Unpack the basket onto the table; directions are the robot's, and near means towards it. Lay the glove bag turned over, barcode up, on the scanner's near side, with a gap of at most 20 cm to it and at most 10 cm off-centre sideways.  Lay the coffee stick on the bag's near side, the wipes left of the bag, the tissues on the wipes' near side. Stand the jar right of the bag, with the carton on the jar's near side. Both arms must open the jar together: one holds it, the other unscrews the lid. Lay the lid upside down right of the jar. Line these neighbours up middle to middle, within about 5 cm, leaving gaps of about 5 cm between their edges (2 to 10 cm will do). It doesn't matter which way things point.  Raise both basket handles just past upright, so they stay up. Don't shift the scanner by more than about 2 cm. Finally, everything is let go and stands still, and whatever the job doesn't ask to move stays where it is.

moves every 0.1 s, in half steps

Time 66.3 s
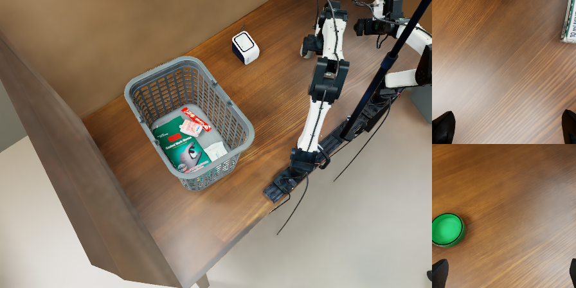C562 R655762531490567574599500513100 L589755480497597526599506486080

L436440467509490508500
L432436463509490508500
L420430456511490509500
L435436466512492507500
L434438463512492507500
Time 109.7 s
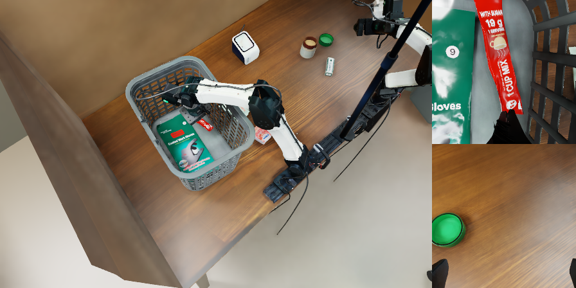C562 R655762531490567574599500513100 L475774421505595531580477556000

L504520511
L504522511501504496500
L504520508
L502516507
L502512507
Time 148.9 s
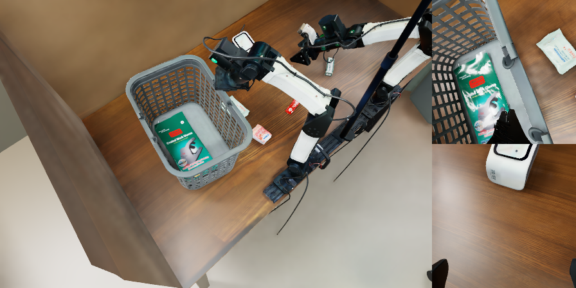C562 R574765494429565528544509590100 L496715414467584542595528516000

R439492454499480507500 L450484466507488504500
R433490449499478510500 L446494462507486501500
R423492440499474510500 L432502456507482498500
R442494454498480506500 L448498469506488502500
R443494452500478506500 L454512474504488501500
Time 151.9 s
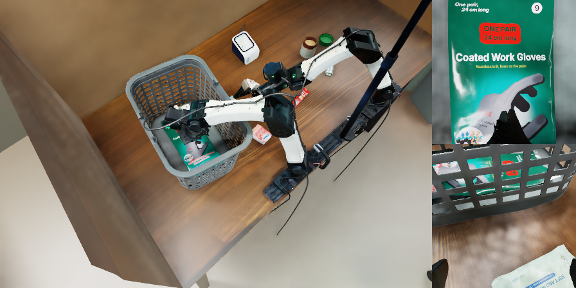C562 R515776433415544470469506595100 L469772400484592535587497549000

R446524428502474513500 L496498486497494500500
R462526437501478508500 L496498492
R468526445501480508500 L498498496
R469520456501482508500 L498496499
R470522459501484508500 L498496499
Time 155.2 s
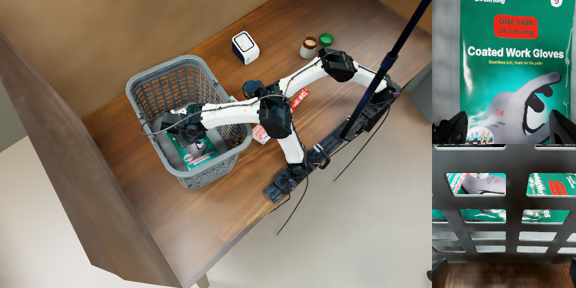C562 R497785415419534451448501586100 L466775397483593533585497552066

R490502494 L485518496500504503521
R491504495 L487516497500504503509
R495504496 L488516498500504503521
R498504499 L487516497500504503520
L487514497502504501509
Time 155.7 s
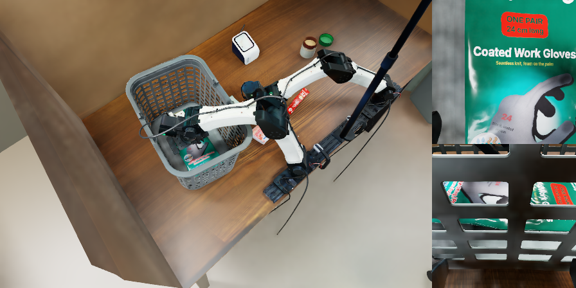C562 R496785414420533451448501585100 L464778396482593532585498552101

L491510498
L492506501
L495502503
L496504505
L497504503
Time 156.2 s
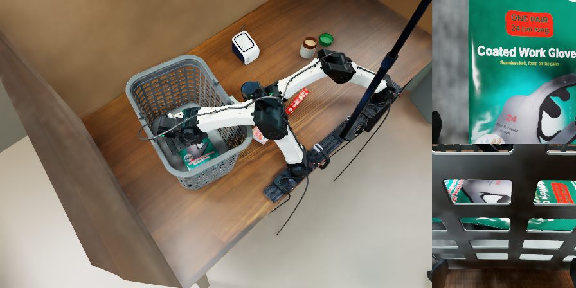C562 R496785414420534451448501586100 L463778395482593532585498552101

L497504503
L497504503
L499504502
hold
hold
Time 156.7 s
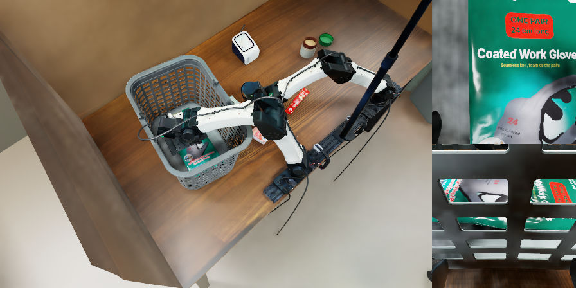C562 R496785414419534452449501586100 L462779396482593533586498551101

hold
hold
L500520500499500502500
L498540499496498505500
L513560498
L527570499496498492500
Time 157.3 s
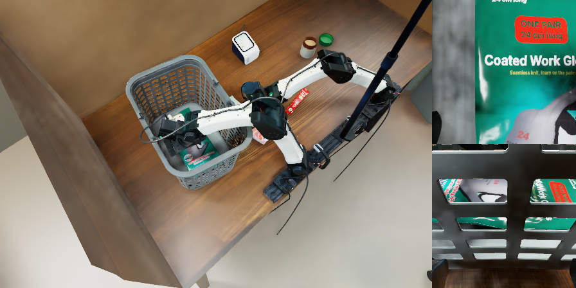C562 R496785414419534452449501586100 L460783396477591534586502551101

L536552504501498483500
L545536509505498475500
L551520514510500472500
L550512518513500472500
L546506520515498476500
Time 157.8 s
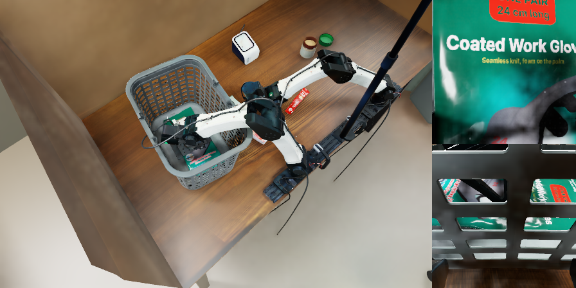C562 R496785414419534452449501586100 L468789398491592538586488550101

L540500521515498479500
L541496519513496482500
L544498519510496485500
L548498517507496485500
L557498519507496482500
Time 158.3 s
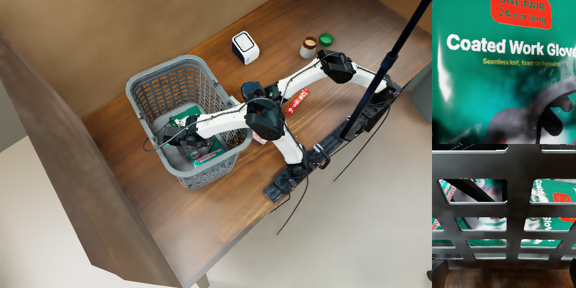C562 R496785414419534452449501586100 L472789400497590543585480549101

L552486515507496482500
L545472512505496481500
L535462508506496484500
L528452510507496485500
L525446513507498488492
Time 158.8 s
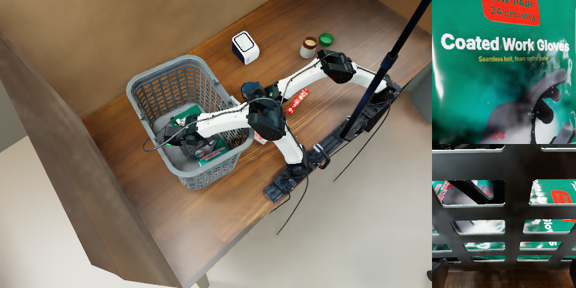C562 R496786414419535452449501586100 L476786400503589545583473549101

L526444516509498489492
L527442518508498491484
L530440520508498491484
L530438523507500495484
L530438523504500498484
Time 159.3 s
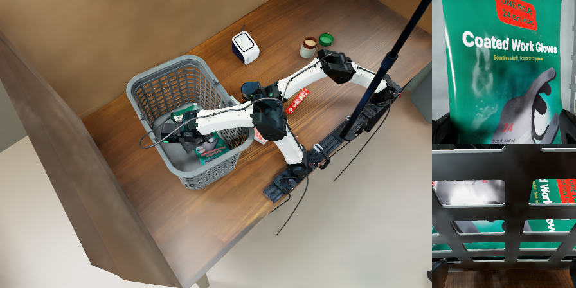C562 R496786414419535452449501586100 L475777399502589545582473550072

L524448518503500500484
L516458516500500500484
L498462509500500506484
L490462502498500509484
L493468502498500509484
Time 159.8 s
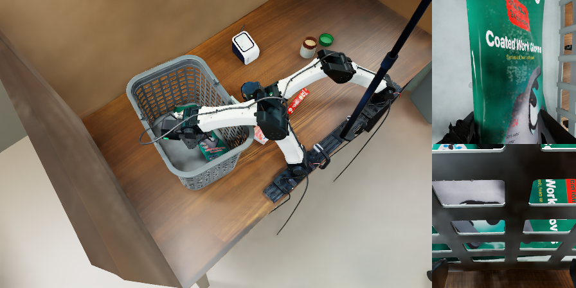C562 R496786414419535452449501586100 L476774400502589545582472550044

L497474503498500506484
L503478503497500503484
L503480503497500503484
L505482504497500503485
L506482502499500502488
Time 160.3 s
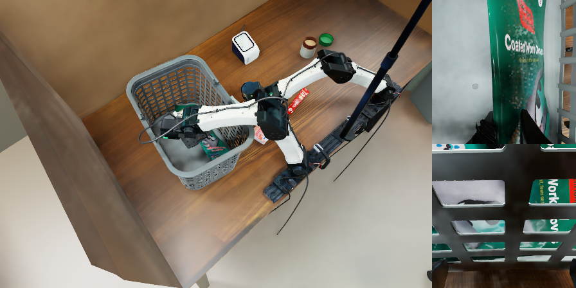C562 R496786414419535452449501586100 L475772399501589545582473550017

L506482502499500502489
L505484504497500503490
L503488503497500503490
L500490503500500503491
L502496501502500501495
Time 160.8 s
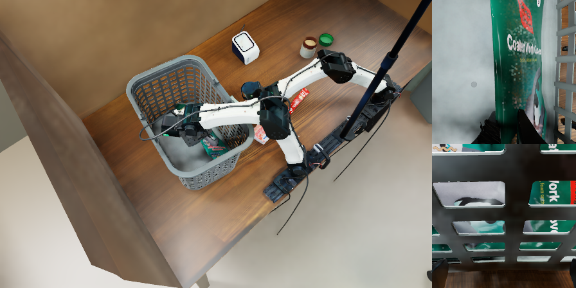C562 R496785414419534452449501586100 L476771400500590544583475550013

L500498503503500500495
L494490498499500504495
L488482495496500507490
L484474491495500512490
L481470489493500515490
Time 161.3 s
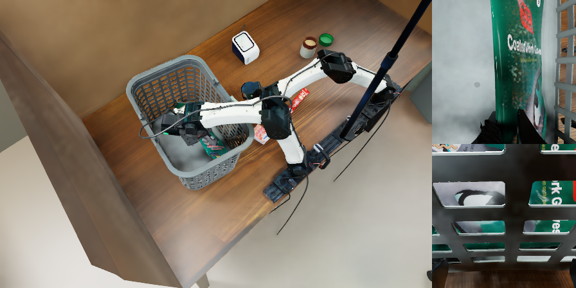C562 R496785414419534452449501586100 L475768399498590543584478550013

L483464489490500515490
L485458490489500517490
L488452493487500518490
L489448491487498518490
L489438491489498517490
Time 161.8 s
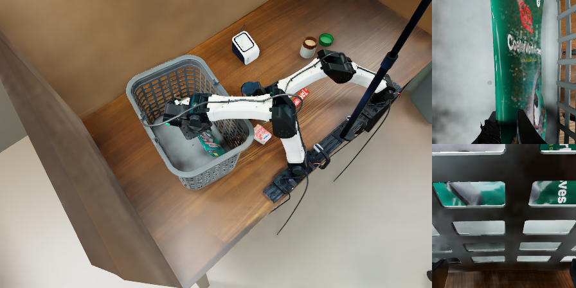C562 R496785414419534452449501586100 L473759399489592538586490550013

L488432490488498514490
L485426490490498512490
L485424490491498514490
L484452491494498510490
L486484491495498506490
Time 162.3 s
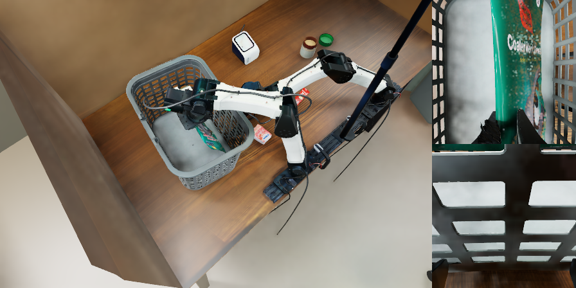C562 R496785414419534452449501586100 L472744398482592535586498551013

L492504494
L494508495
L494508495
L494506495
L495506496
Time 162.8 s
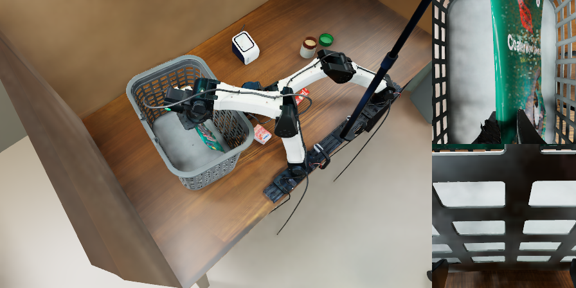C562 R496785414419534452449501586100 L472744398481592534586499551013

L494506498
L496506499
L496506499
L497506500
L497506500
L497508500
L497508500
L497506500
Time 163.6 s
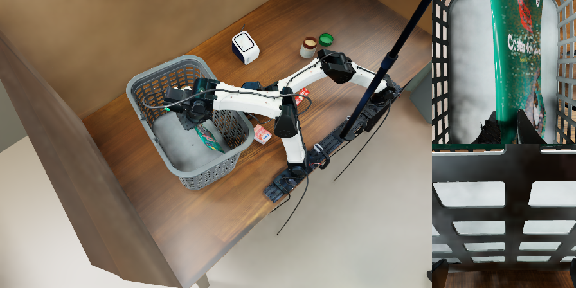C562 R496785414419534452449501586100 L472744397481593533586499551013

L497504500
hold
hold
hold
R518480510 L504464501497506513505
R534458521 L507428501494512529500
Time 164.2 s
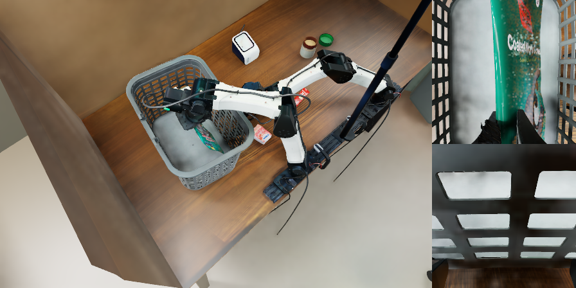C562 R498788414421536451448502585100 L471743397480593532586501551013

R548432536 L516398503488518542500
R546386541501506508500 L526374501487522552500
R542370559499516510500 L527374499486520554500
R544388571500526506500 L527392496486518548500
R546414578498532499500 L527412496485514540500
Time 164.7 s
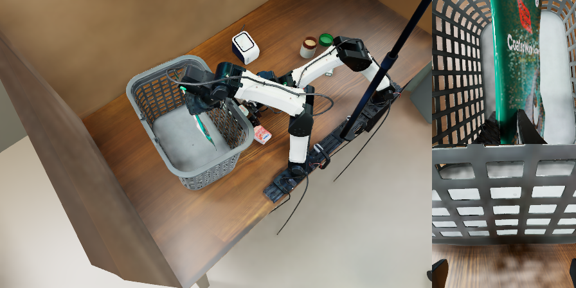C562 R510775419421537452450504586100 L474725399459586530587527541013

R528446566500530497500 L519442496488510527500
R530456573498532496500 L518442494487508528500
R541464582499536492500 L521434494487508534500
R552460594498540490500 L526424493486508538500
R535452579498534496500 L529438490488506529500
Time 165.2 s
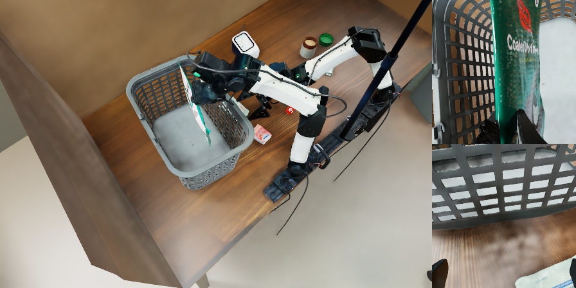C562 R519771428417542463462507592100 L476713399445579527582546535013

R535454579500534497500 L529450490488504527500
R545466583500536494500 L526456493488504527500
R558472593499538492500 L531450495488504529500
R539470580498534496500 L528458492491502524500
R541468582500534497500 L533454499492506525500
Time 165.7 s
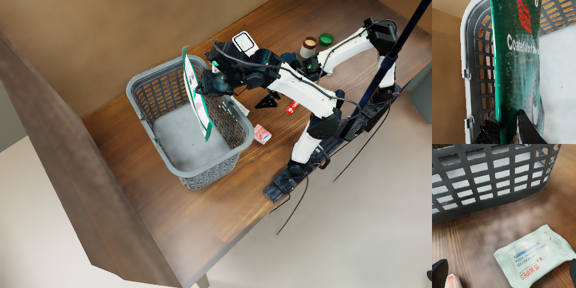C562 R527767438415545474475509596100 L479704400433570526574559531014

R551476582500534494500 L536456510492510525500
R562478591498536493500 L544450516492512528500
R545474577500532497500 L538460508495510522500
R546476576500532497500 L544466519495512519500
R555484578500534494500 L550474534494516516500
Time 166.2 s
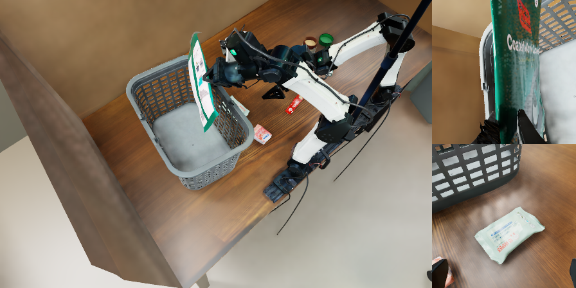C562 R537765450414549486490511599100 L486695406426559532567571524014

R566484589500538494500 L559474547493522518500
R549480575500532497500 L548478530494516513500
R550482574500532497500 L548480530494514513500
R558488577500534494500 L550482540494516513500
R568490586501536493500 L558480549496518515500
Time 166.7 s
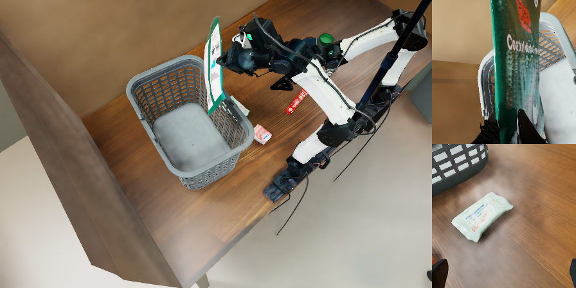C562 R548765461415553498505512599100 L496690419428554543564576512014

R554486572503532497500 L545482530497512513500
R556486570501532498500 L544486529495510512500
R563492574501534496500 L546490536495512512500
R574494583501536493500 L554488548497516513500
R557490569501532496500 L538490529498510512500
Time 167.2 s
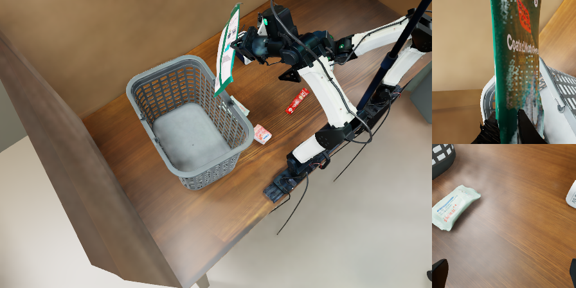C562 R558764472418556510520512597100 L507688431432550553560580502014

R558490567503532497500 L538494529497508510500
R567496570501534496500 L540496536497510510500
R579498580502536494500 L547498550498514512500
R562494566503532497500 L531502534498508509500
R562496563503532497500 L529516537495508506500
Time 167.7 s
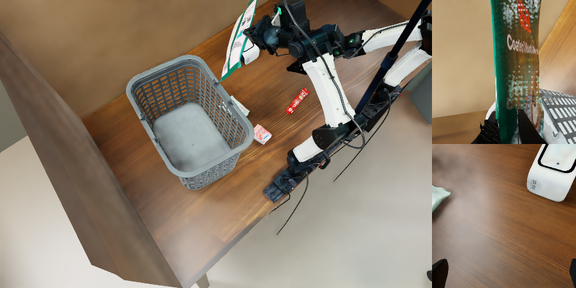C562 R568763482421558521534512593100 L516685442436546562555583495014

R571500565501532496500 L532522546494510508500
R584500574501536493500 L539530562494514508500
R566496558501532496500 L528532544492508506500
R564496557503532497500 L522542539492508506500
R575502560502534494500 L522550542494510508500
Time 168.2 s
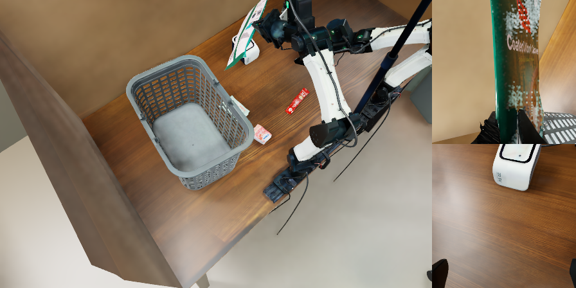C562 R580763492427560532547512587100 L524689454441544568551585490014

R588504569502538491500 L530560549494514508500
R569500555502530494500 L524548531494510508500
R570500551504530495500 L522550524494510508500
R578504553502532494500 L522554527497510510500
R590504558502536494500 L527568530495514509500
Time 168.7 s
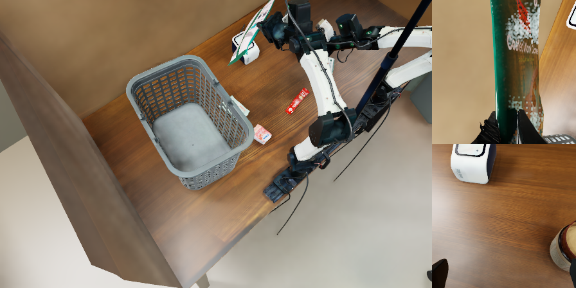C562 R591763500434562541560511579100 L529699464446543573548586485014

R572500548502530494500 L521552515495510509500
R575502545504530493500 L521550512497510510500
R582504546504532493500 L526552516499512510500
R592502552504536493500 L530568520498514509500
R576502540504530493500 L522556511496512507500
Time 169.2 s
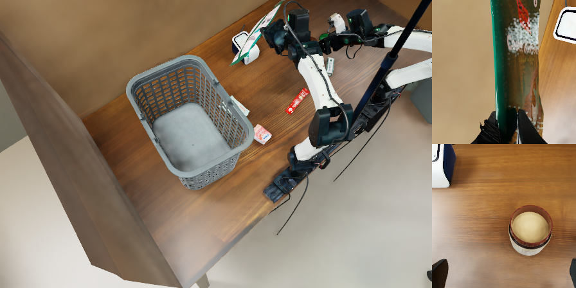C562 R605762510443563553574511566100 L533714472451541577543588480014

R577504539503528490500 L525558511498512509500
R587506539503530490500 L527562515499512510500
R597504543503534490500 L534578516497514510500
R576502530505526491500 L526562509495512509500
R576502528503526490500 L526566509495512509500
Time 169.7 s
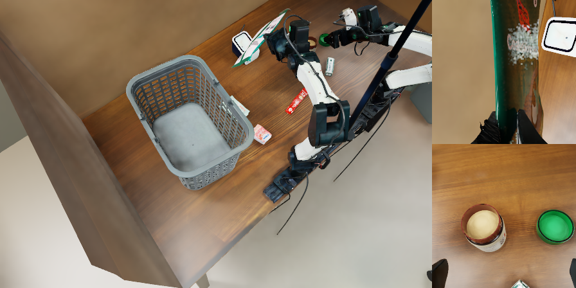C562 R618762517455564562584509553100 L538724477454537581538591480014

R586504531502528488500 L528576513496512507500
R598504536502532488500 L535596514494514508500
R576500528503526490500 L529586509491512508500
R574500523503524490500 L529584506491512508500
R583498526502528491500 L532582506495512509500
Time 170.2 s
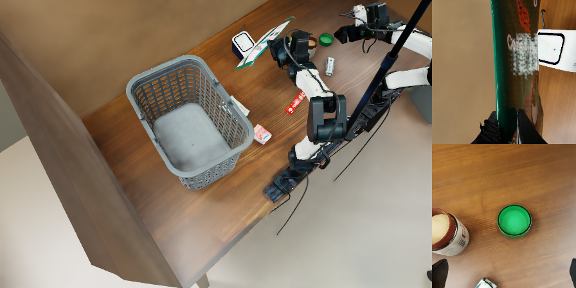C562 R632762524468566568593506537100 L543736481458533585533592480014

R596496529503532490500 L537596505495514509500
R573496519502524491500 L530586499491512508500
R573492519502522491500 L528586495491512508500
R581492521502526491500 L529584493495512509500
R593490526502530491500 L535598493495514509500
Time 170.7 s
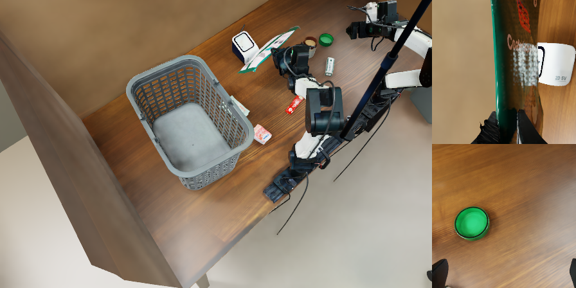C562 R646763528481566572597503523100 L548748483462529588528594481014

R571488521502524491500 L527588489491512508500
R542486515504514493500 L523588488491512508500
R522482511505508494500 L520586488495512509500
R519480511505506494500 L523600485492512509500
R518480510504506495500 L525610474486510507500
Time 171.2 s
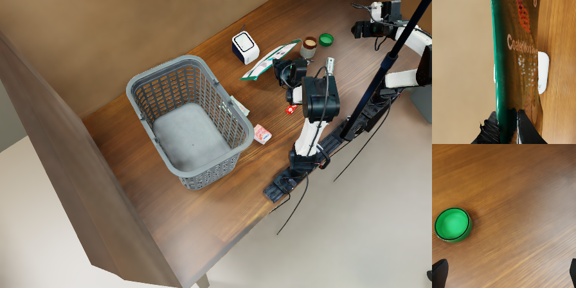C562 R653764529487568573599502515100 L553766483467527591523595480014

R518480510504506495500 L526602467489508504500
R517480511504506495500 L519570471492504504500
R513486506504506495500 L520562467492502504500
R512494502 L521548466495502503500
R510498501 L517544465493500502500
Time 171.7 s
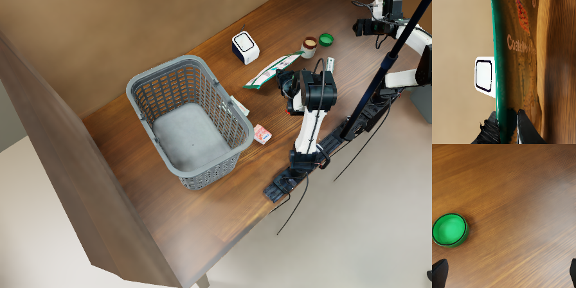C562 R654762531489566574599501514100 L558777480471527592521595479013

R507498501 L511550465490498502500
R504496501 L508552465492498501500
L508556465490498499500
L506554465487498500500
L504552467487498497500
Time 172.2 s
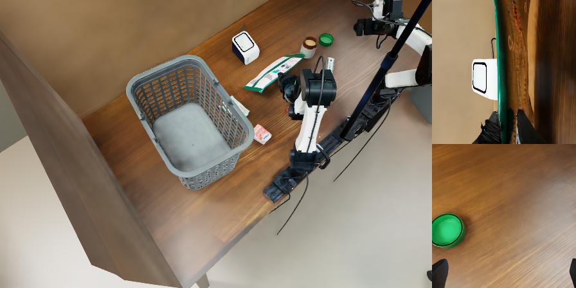C562 R655762531491566574599500513100 L560780479471525592519596480012

L501550467487496497500
L501552467487496497500
L501554464487496497500
L501554464487496497500
L497550466487496497500
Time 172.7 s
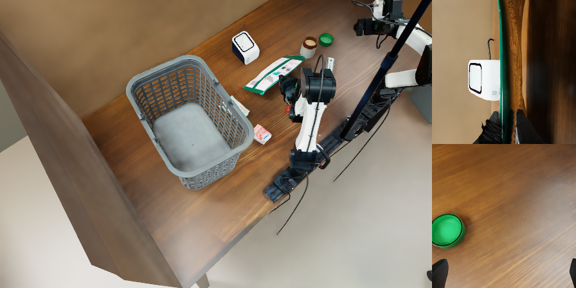C562 R655762531491566574599500513100 L562783478471524593518596480012

L496546468488496495500
L495542469487496494500
L495540469485496496500
L495538469485496496500
L495538469485496496500
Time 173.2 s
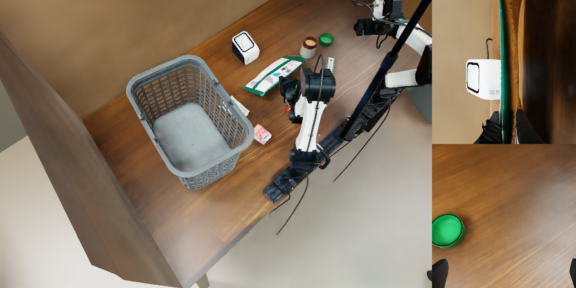C562 R655762531491566574599500513100 L562784477471525592518596479011

L495530475491496495500
L494522482493496496500
L496518489495498496500
L497512495
L498508496
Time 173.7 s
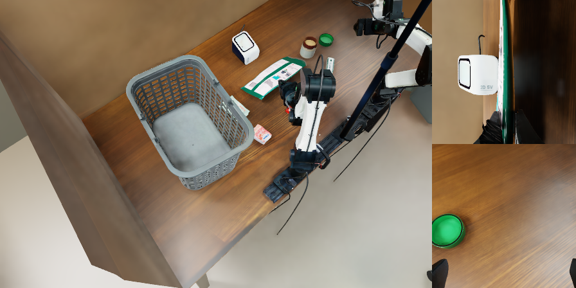C562 R655761531491566574599500513100 L562787475471528591520595477011

L501508498
L501504498
hold
hold
hold
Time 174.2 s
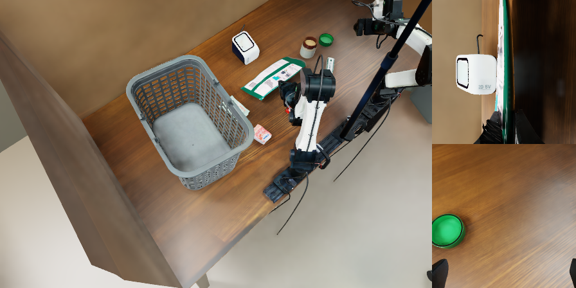C562 R655761531491566574599500513100 L562788474471529591521595477011

L502500501499500502540
L502500501499500502540
L502476513507502504524
L501470514509502505506
L501474514509502505500
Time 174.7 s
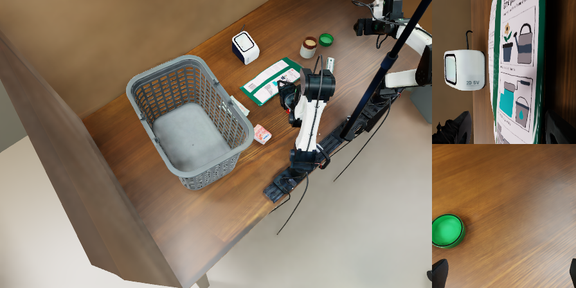C562 R655761531491566574599500513100 L561791472470534589523593472055

L502476513506502505500
L502478513506502505500
L501478511507502504500
L506478492504500501500
L513478472
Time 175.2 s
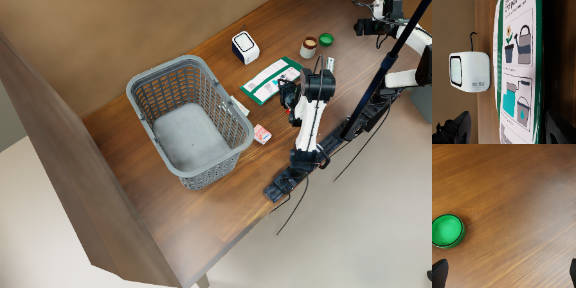C562 R655761531491566574599500513100 L562789473470531590520594474055

L516482450498500499500
L516494435493498496500
L512456439488496495500
L508418447488494493500
L491384474509480486500
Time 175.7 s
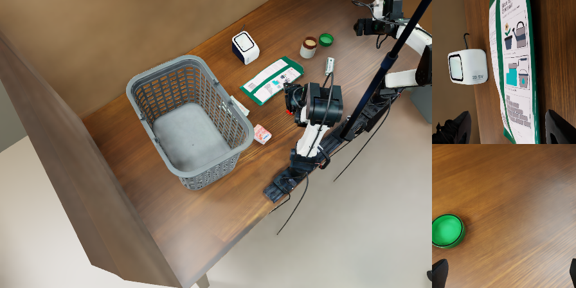C562 R655761531491566574599500513100 L565780462472540587519591464055

L477388493521466481500
L457420508521456478500
L442432513522450477500
L428434518523446475500
L418436517523446475500
